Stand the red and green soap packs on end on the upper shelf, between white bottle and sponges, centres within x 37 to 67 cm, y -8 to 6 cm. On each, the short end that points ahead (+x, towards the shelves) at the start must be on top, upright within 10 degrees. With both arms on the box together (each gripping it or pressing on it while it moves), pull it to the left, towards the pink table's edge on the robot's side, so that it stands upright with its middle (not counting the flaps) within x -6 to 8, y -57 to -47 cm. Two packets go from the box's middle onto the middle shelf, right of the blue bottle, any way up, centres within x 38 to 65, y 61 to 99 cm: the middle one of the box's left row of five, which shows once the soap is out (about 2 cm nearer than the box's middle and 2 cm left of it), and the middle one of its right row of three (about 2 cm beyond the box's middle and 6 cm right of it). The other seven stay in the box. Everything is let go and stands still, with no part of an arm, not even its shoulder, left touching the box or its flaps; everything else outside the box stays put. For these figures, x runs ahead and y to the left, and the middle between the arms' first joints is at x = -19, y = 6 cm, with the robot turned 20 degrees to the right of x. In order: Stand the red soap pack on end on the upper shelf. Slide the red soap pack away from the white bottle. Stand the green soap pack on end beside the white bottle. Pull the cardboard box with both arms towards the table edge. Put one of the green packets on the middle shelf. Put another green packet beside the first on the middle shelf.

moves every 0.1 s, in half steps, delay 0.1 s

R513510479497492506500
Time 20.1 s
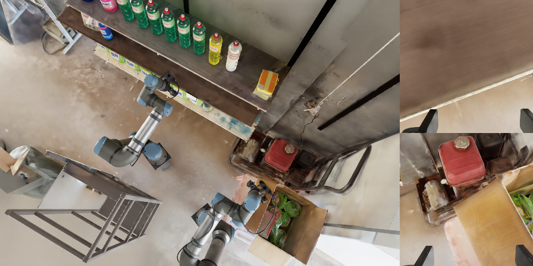C575 R594923277534589530565501424088 L457926447536590524563496422087

R526522455493486513500
R549538418487476521500
R559546400483470525500
R569552385481464530500
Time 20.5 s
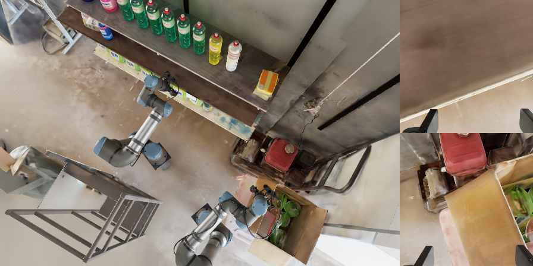C575 R601929265521594527574503433088 L457926447536590525563496422087

R569552385483462531500
R570554383483462531500
R570554383481464530500
R563548393483466528500
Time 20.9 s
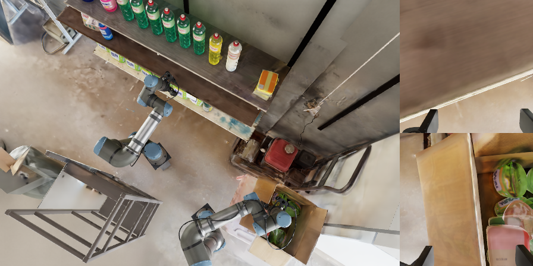C575 R613939244496598518586512451088 L457926447536590525563496422087

R556542403484470524500
R540530430490478518500
R530524448493486513500
R514510478497494506500
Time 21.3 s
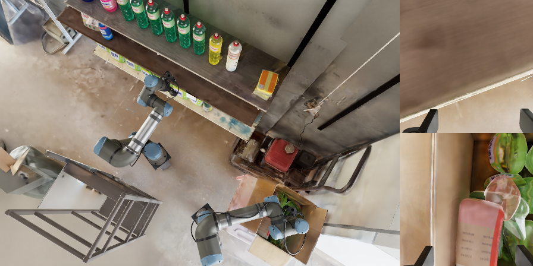C575 R621945229482598509591520463088 L457926447536590525563496422087

R507504490
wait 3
L496498490
L492498483
L486496469
L479494459
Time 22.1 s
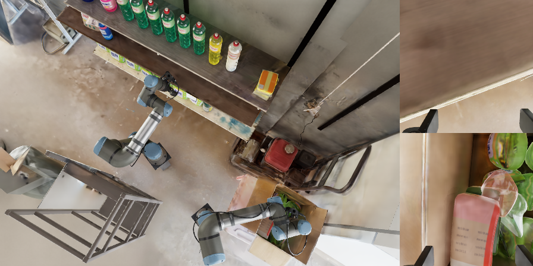C575 R622946228481598508591521464088 L456926446536590525563496422087

L485496467
L490500482
L494504489
L493504490
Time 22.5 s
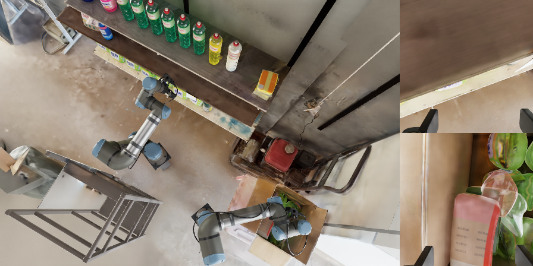C575 R622946228481598508591521464088 L455925443536590525563496422087

L494502491
L494500491
L496500493
L497498494
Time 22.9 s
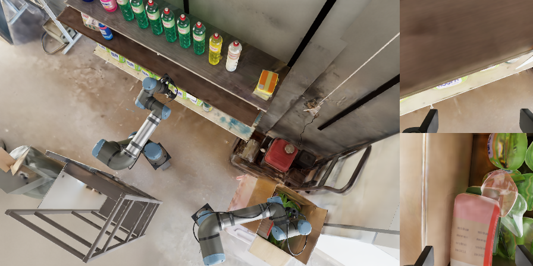C575 R622946228481598508591521464088 L454925442536590524563496422087

hold
hold
hold
hold
R504524518501496504500 L524496482501506499460
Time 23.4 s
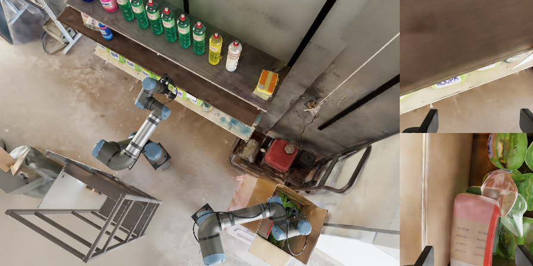C575 R622945228481598508591521464088 L454925442536590524563496422087

R511550537501494507500 L547492462501510496460
R519590568503490514500 L588488427506520492460
R525610582506488517500 L611486408506524489460
R525622591505488520500 L631484394507530487460
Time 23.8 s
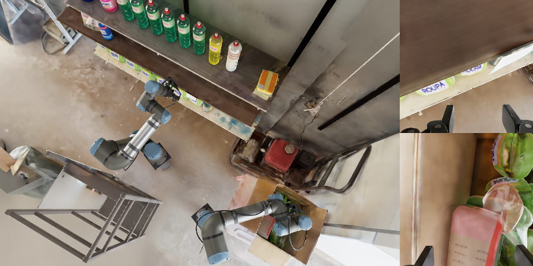C575 R625958238474596508591527469088 L467923431543588523554495416046

R523620586507488518500 L631482394506530489460
R511612557504490516500 L631482391507530487463
R498604527504492513500 L633482389507530487478
R482590487500496508500 L631488388507530487493
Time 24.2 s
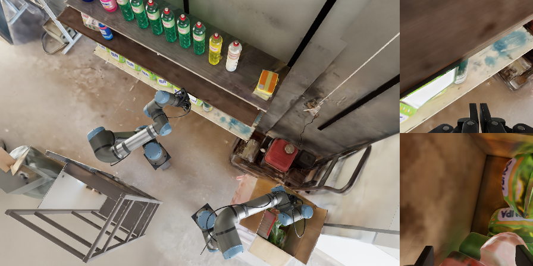C575 R628978249465593510590537476088 L491919412553583517537495407000

R475580471 L630490387506530489500
R480568472 L626496382506530489500
R489560486 L624500381504528490500
R497544497 L620510377506528492500
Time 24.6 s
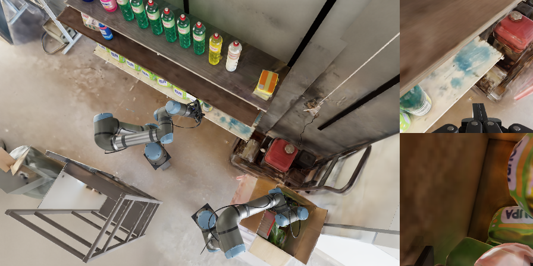C575 R625991246463592509589538477088 L514917391562578509519497402000

R497536497 L619516375504528493500
R506518494500500497500 L613524372504528493500
R511510492500500494500 L612528371501526493500
R527500485496504487500 L606534368501526493500
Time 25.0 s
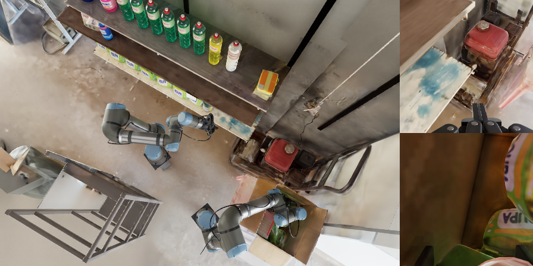C575 R626995245464593509590537477088 L535920368566575500502498400000

R540498481494508483500 L603538365501526496500
R550494474493512479500 L596546364501524496500
R550494471495512480500 L593550364500524497500
R537478489494516486500 L590552364499524496500
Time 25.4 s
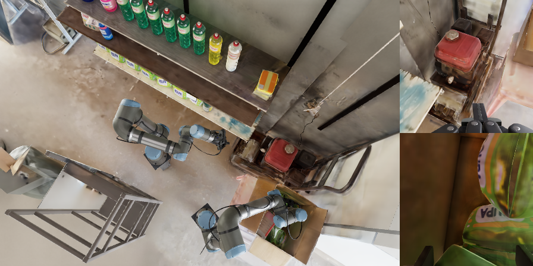C575 R634994241476597508592525470088 L553927343568572490486499401000

R524462507497520494500 L589556362500524497500
R500436520499518496500 L588554361500522497500
R481426515497510494500 L588554361500522497500
R463444494496506493500 L589556362500524497500
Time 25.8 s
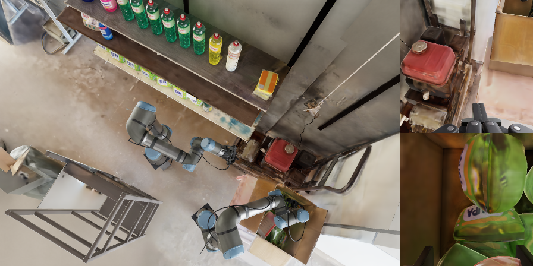C575 R636984243482598508590520461088 L569937319567571480472499404000

R459472473497504494500 L588556361500524497500
R473494462499506496500 L588556361500524497500
R492496466497506494500 L588554361500522497500
R513498470496508496500 L579556381500520497500
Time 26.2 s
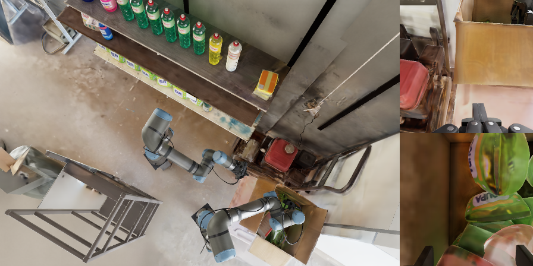C575 R631980238485599507589516457088 L586947294565570470458499409000

R521498470496510496500 L569558399500516497500
R527498468497510497500 L556564431500510497500
R526500469499512496500 L550570448499506496500
R513474482497518497500 L544574468
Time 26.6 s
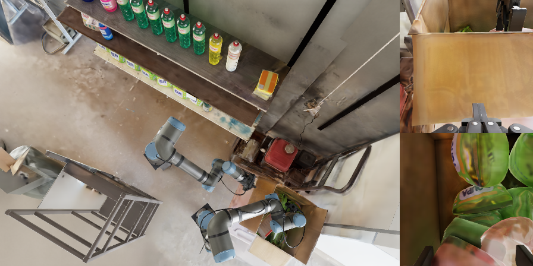C575 R635979233489599506587513452088 L597958279564569465452500412000

R500448494499524499500 L543576472496500496500
R479442490500532500500 L538564476497500494500
R466458474501534501500 L536554479496500493500
R443480441503546503500 L521524502497498494500
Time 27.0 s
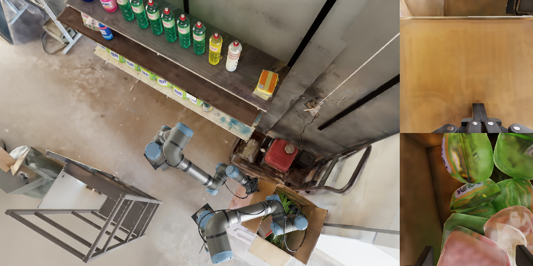C575 R633971230491599508577512437088 L604969274566565463451500413000

R426490424504552504500 L508506520497496494500
R430500429504548504500 L488478571497492491500
R450500449503534503500 L479460604496488490500
R476502476501516501500 L472442643494484486500
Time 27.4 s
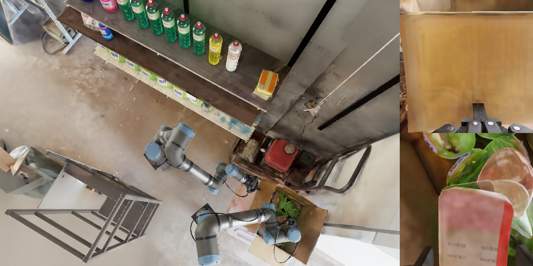C575 R622969219492599512556515418088 L604968284571561465455500411000

R489502489501508501500 L470436650494484486500
L467436658494484483500
L466436657494484486500
L470444641494484486500
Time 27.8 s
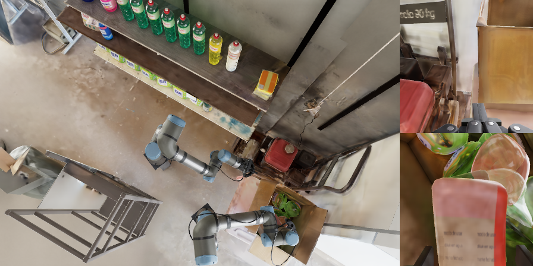C575 R621969217492599513553516417088 L598956312579553470465500406000

L473448624494486489500
L482464588497490491500
L485474565497494494500
L494490528
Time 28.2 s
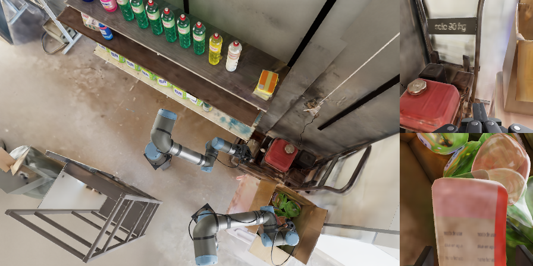C575 R621970217492599513553516416088 L595948330584548475471500404000

L497496514
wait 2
R497510503500496500500
R497520506500492500500
R497526506500492500500
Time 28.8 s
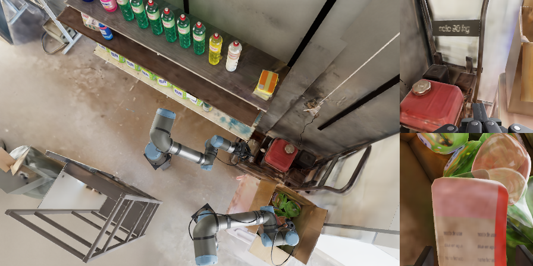C575 R620971218491599513554516418088 L594948331585547475472499404000

R499522504
R499514504
R496510507
R496508507494500497500
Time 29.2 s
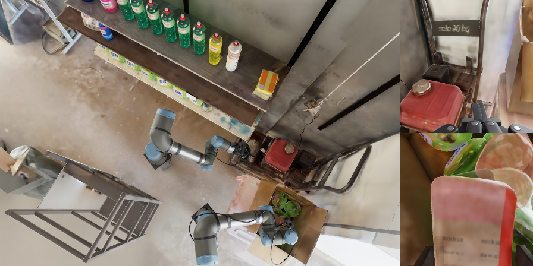C575 R620974218491599513556516418088 L594948331585547475472499404000

R494508508492500494500
R497508506487500490500
R497508506486500489500
R499508501486500491500
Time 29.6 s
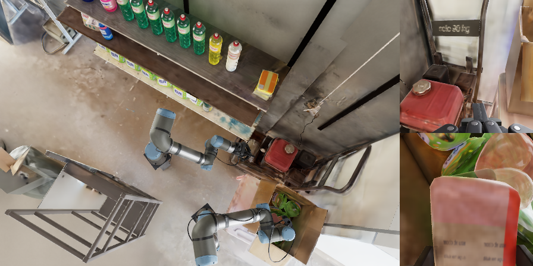C575 R619976219496600506556508418088 L594948331585547475472499404000

R499508501489500494500
R500514500493500496500
R500520500496500496500
R500524500
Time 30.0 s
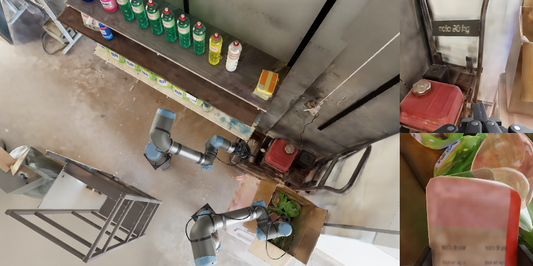C575 R619978219499600501556501417088 L594948331585547475472499404000

R499524501
R500520503
R500516503
R500508503
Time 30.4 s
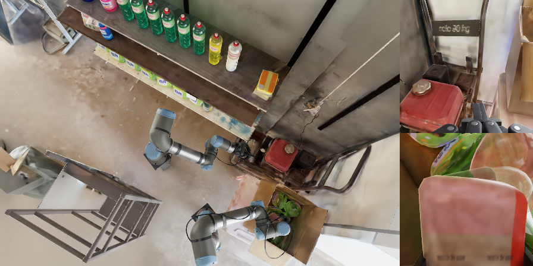C575 R619982219500600500556501417088 L594948331585547475472499404000

R499504501
hold
hold
R499500501500500500483
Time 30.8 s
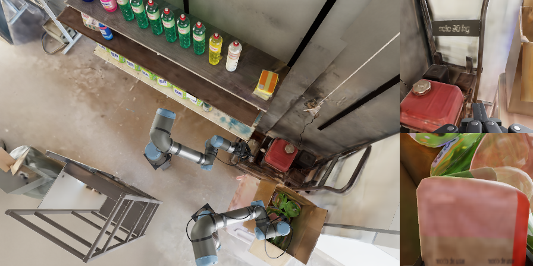C575 R619982219500600500556501417088 L594948331585547475472499404000

R499500501500500500483
R499500501500500500484
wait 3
R504470504
R510440507
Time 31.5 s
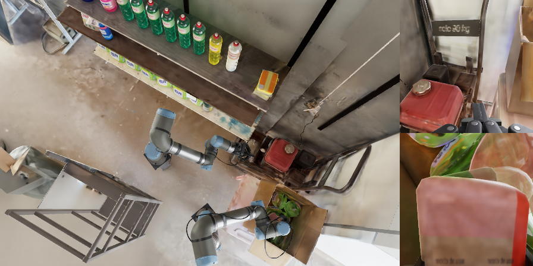C575 R619982219499600500556501417087 L594948331585547475472499404000

R517400514
R520386514
R522358517
R520342517
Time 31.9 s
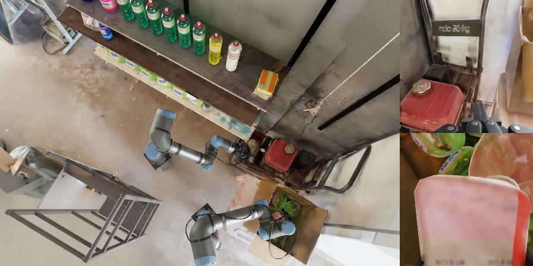C575 R622962221499600500556501417087 L594948331585547475472499404000

R520328520
R517330520
R508336534504498496490
R500338548507496490490
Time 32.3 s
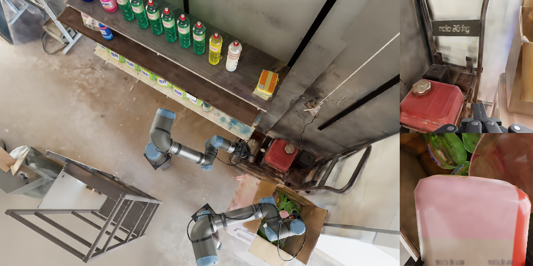C575 R625932225500600501556501417087 L594948331585547475472499404000

R482350573513492485490
R472356586517492480490
R455374606523490478490
R449382614524490473490
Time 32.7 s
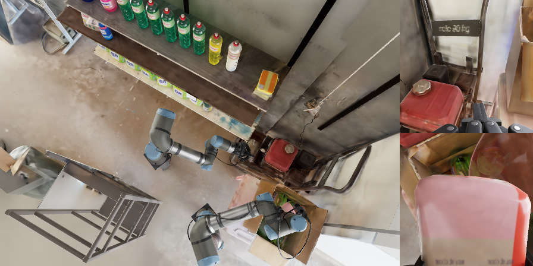C575 R621906240510599511560503420087 L594948331585547475472499404000

R442388621526488472490
R442388621526488472490
R441390622526488472490
R442390624527488471490
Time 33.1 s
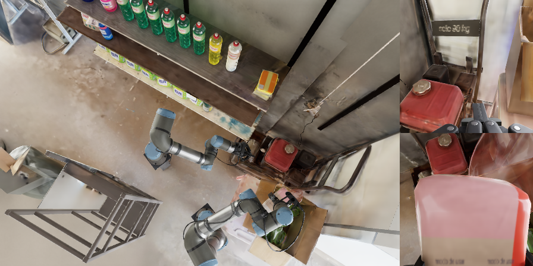C575 R611887262524593527567504425087 L594948331585547475472499404000

R442388621527490471490
R441388620527490471490
R441388620526488472490
R441388622526488472490
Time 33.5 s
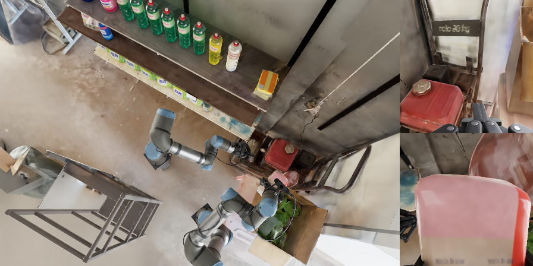C575 R600868284538582543572503431087 L594948331585547475472499404000

R441390622527490473490
R438392622527490473490
R435396622527492473490
R434398624527492473490
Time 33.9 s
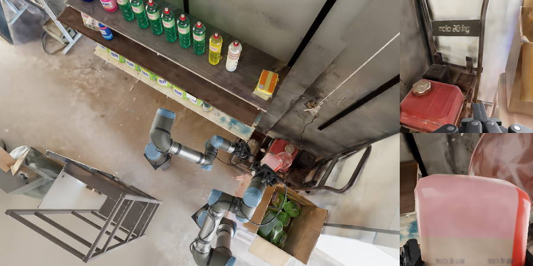C575 R589849307547567558577501436087 L594948331585547475472499404000

R430406628527494476490
R431408627527494476490
R427414631527496479490
R427416631527498479490
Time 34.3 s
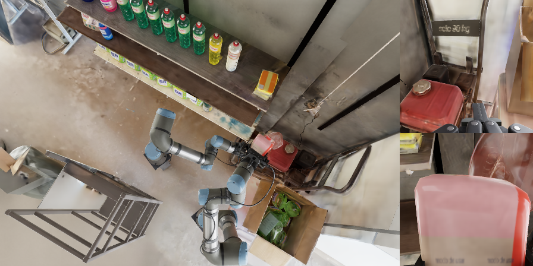C575 R577833330553549569579500439087 L594948331585547475472499404000

R425422632526500480490
R424426634524500482490
R422428632524500482490
R421430634524500482490
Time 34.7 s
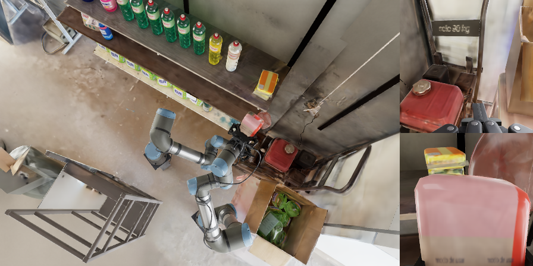C575 R563820355558531576580500439087 L594948331585547475472499404000

R422430632524502482490
R422432635524502482490
R442440638523502483490
R462450644523500483490
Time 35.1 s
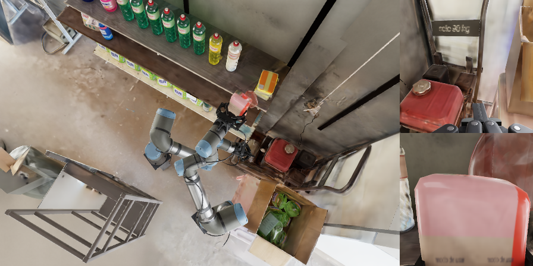C575 R549808380561512578579499439087 L594948331585547475472499404000

R510476650519500487490
R542494649514500489490
R569510639510502493490
R570510628510500493490
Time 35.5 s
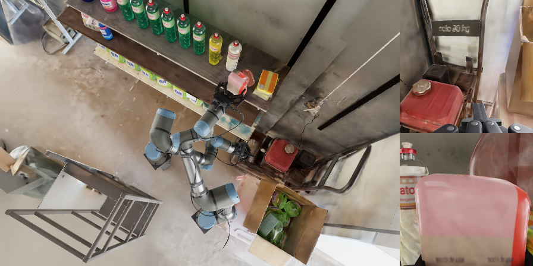C575 R554806407562501579579499438087 L594948331585547475472499404000

R560512601509500494490
R552510578507500496490
R538508553506500497490
R535506541506500497490
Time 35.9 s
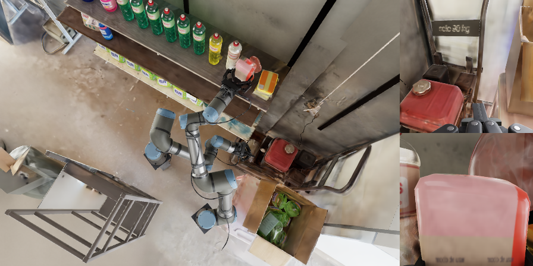C575 R564808423562496579579500438087 L594948331585547475472499404000

R518504521
R508498506
hold
hold
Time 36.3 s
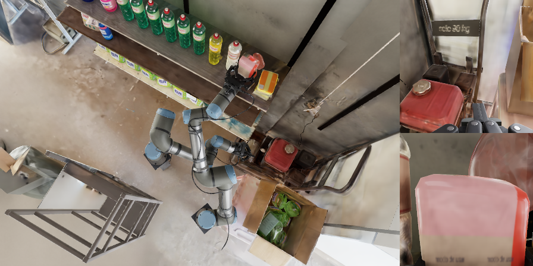C575 R566809426561494579579500438087 L594948331585547475472499404000

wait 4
R500500497
R499502499
R500504500
R499506501
R499508501
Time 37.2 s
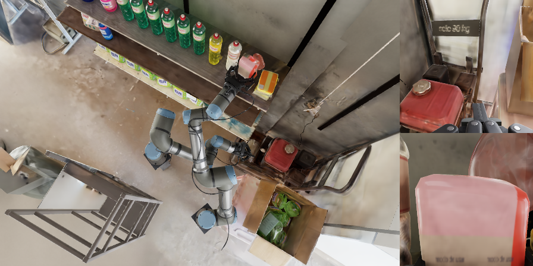C575 R566809426561493579579500438087 L594948331585547475472499404000

R500500500
R500500500
hold
R500504503
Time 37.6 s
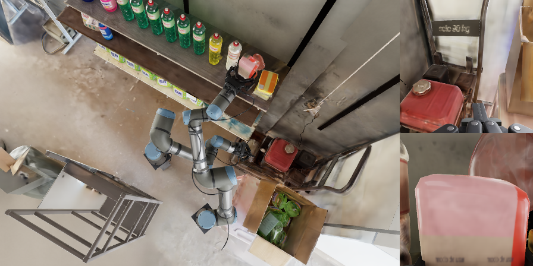C575 R566809426561494579579500438087 L594948331585547475472499404000

R500500500501500501514
hold
R499504501
hold
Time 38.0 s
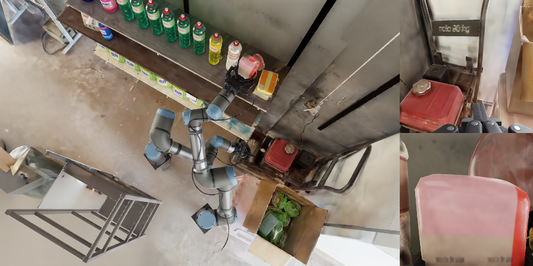C575 R566809426561494579579501438087 L594948331585547475472499404000

hold
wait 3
R500502500
R500504500
R500504500
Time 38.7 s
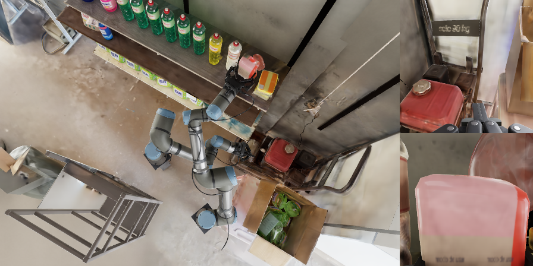C575 R566809425561493579579501438087 L594948331585547475472499404000

R499506501
R500508503
R500508503
R501510504
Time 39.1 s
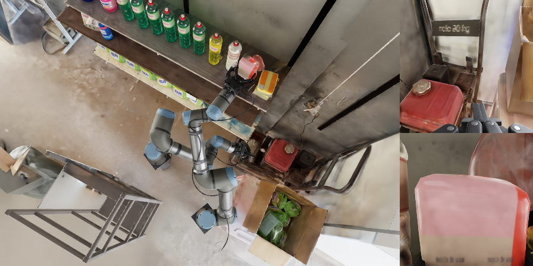C575 R566809425561493579579501439087 L594948331585547475472499404000

R500510506
R500500500
R500500500500500500500
hold
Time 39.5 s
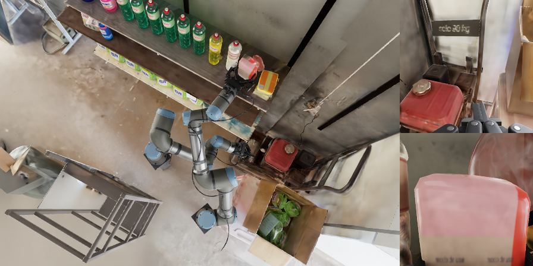C575 R566809424561493579579501438087 L594948331585547475472499404000

hold
hold
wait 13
R500504500
R500504500
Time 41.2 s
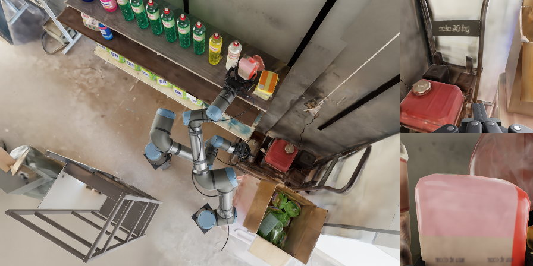C575 R566809425561493579579502439087 L594948331585547475472499404000

R500506500
R500508503
R500508503
R500510503
